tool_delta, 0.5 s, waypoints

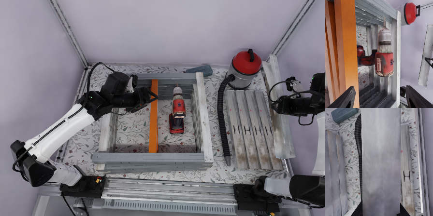R 463 669 378, -14 87 47, 98 19 -6, 34. L -58 662 404, 72 61 35, 65 -76 -1, 71. Camera 955, -1 87 49, 100 1 0

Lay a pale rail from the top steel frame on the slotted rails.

R489577526485493490475 L496484512525497509498
